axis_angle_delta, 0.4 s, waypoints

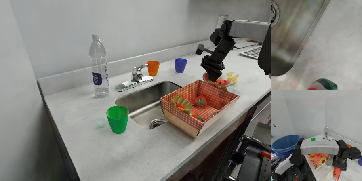R 422 -251 73, 29 14 -95, 50 -87 3, 42. Camera 87 469 418, 69 -51 -50, -59 -81 1

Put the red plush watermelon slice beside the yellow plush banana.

position: 3.0 -2.1 -1.4; rotation: -0.50 -0.85 0.16 6.3; gripper: 3.6
